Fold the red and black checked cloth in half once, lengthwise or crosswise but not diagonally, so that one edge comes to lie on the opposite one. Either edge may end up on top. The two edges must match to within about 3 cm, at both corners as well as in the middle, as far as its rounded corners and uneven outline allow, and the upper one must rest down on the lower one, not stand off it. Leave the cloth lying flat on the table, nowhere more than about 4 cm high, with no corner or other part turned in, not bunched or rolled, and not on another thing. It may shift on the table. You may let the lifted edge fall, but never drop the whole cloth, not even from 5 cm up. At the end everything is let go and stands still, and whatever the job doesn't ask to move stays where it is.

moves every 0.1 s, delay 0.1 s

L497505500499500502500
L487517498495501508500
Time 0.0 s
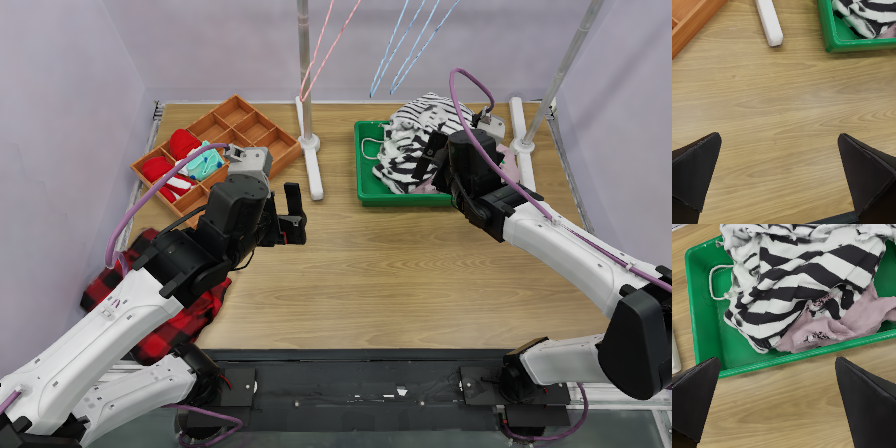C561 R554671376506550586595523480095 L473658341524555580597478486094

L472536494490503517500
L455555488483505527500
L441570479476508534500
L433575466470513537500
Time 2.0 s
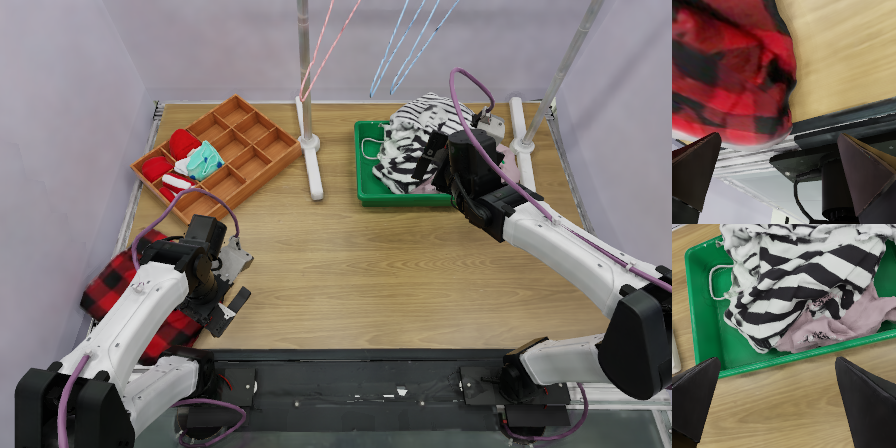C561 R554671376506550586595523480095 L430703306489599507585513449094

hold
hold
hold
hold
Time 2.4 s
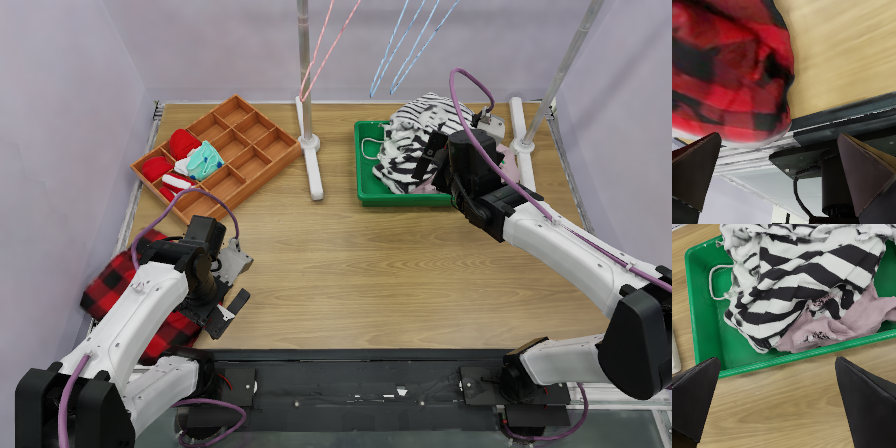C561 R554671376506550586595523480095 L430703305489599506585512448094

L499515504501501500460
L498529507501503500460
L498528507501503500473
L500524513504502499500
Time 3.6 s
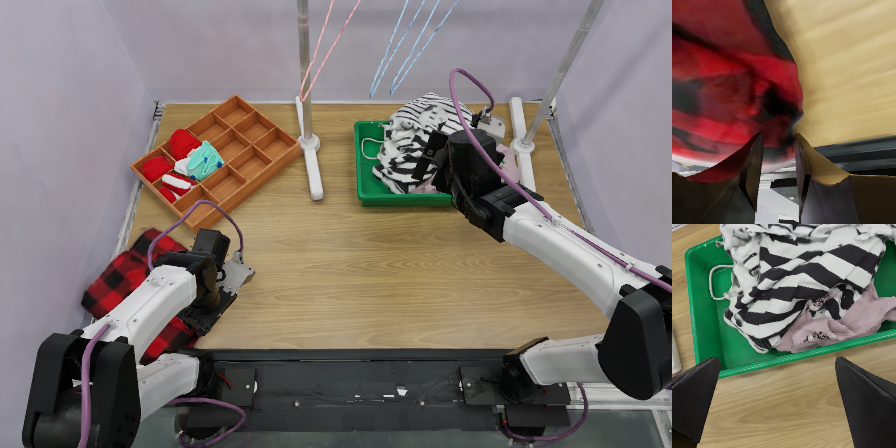C561 R554671376506550586595523480095 L427714304485599502583514446022

L508505509504500496479
L508504509504500496481
L508504509504500496482
L508504509504501496483
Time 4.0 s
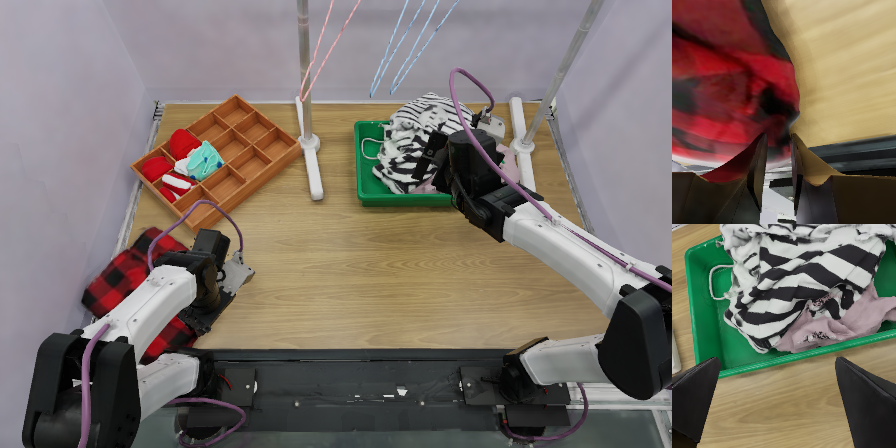C561 R554671376506550586595523480095 L427714304485599502583514446017

L508504509504501496484
L508504510504501496485
L507504510504501496490
L518499519504496496490
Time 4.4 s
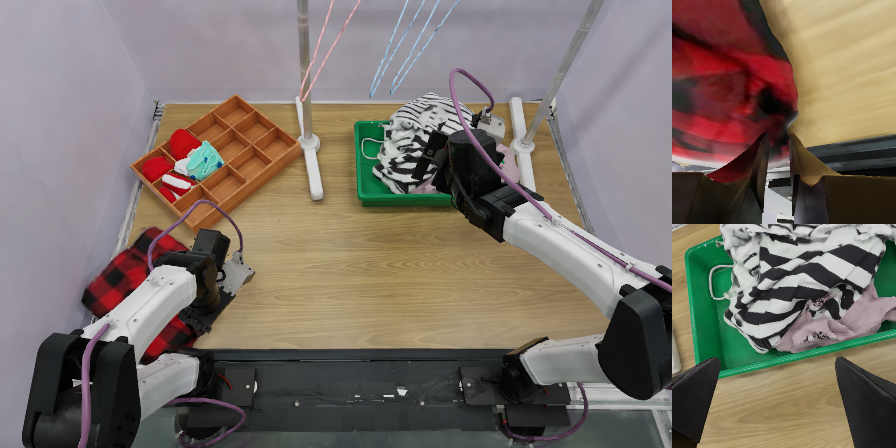C561 R554671376506550586595523480095 L427714304486599502583513446014

L528494529504490497490
L537489539505486497490
L535489540507486496491
L538488538510482496491
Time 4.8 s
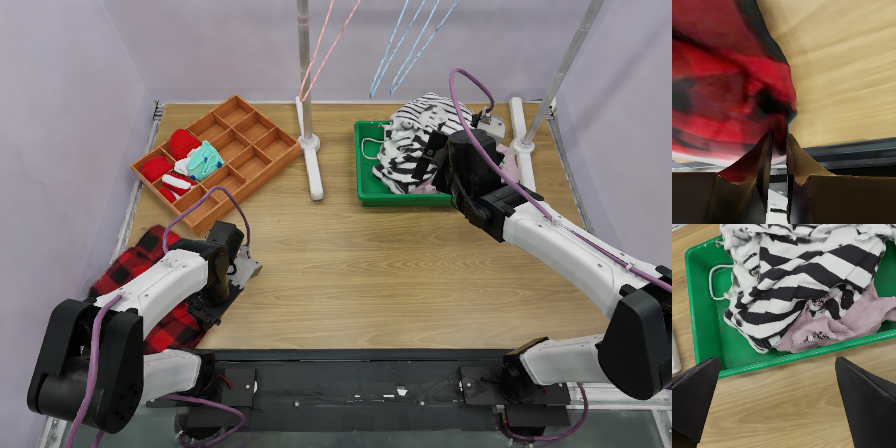C561 R554671376506550586595523480095 L432713307485599497586512450009

L542487535510479497491
L544487533508478498491
L538479527506474498491
L528471521506471498491
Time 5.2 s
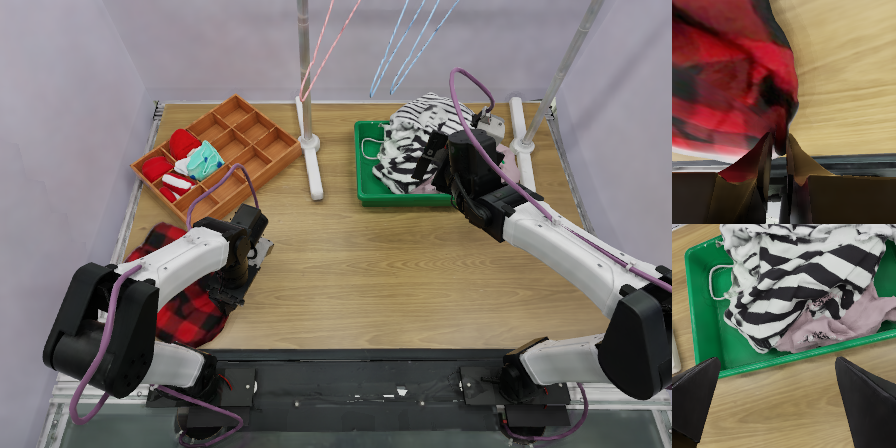C561 R554671376506550586595523480095 L442711315486599498593513465009

L509456517506477497491
L492445510504485498491
L471439505503491497491
L459434503502496497491
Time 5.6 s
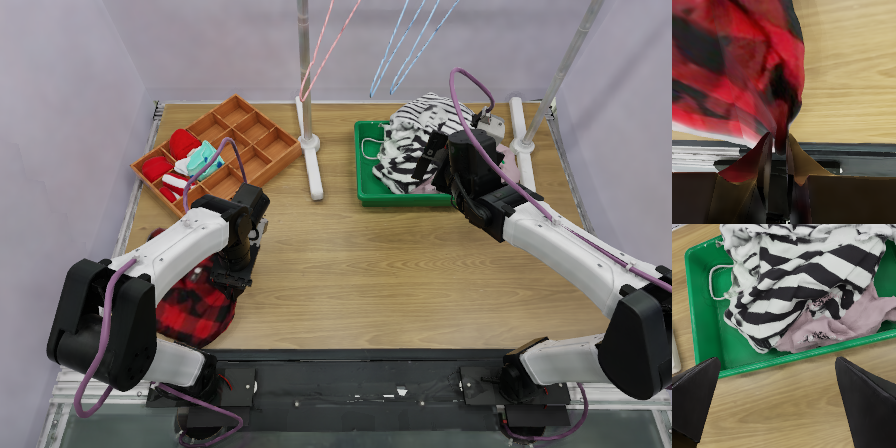C561 R554671376506550586595523480095 L444701320488599499598512485009

L468452499
L484471497499504499491
L497487496499505499491
L501491498500504500491
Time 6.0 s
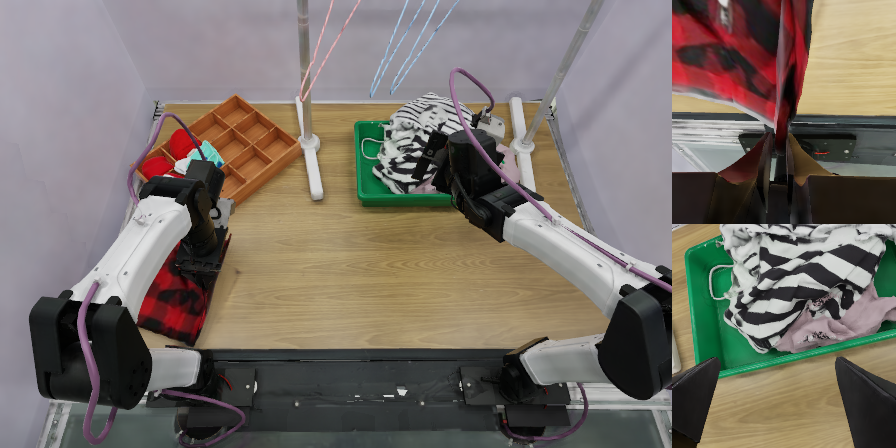C561 R554671376506550586595523480095 L435689320490600500599510490009

L502491502
L502491503
L501492503
L501493504
